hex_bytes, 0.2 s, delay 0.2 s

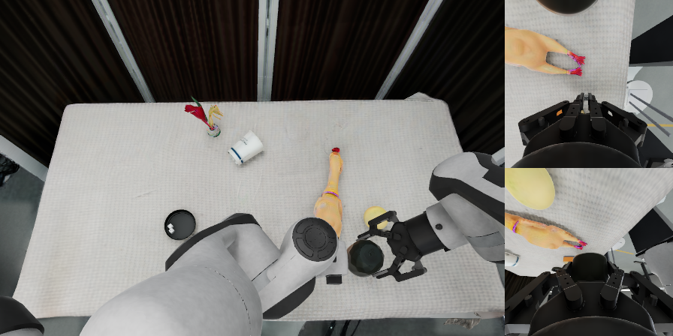R 256 758 124, -67 71 -23, 32 0 -95, 69. L 92 830 105, 0 100 -1, -3 -1 -100, 10. Camera 885, 0 91 41, 100 0 0

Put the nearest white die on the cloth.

800800800800800800A7D80B80988A800800800FFB
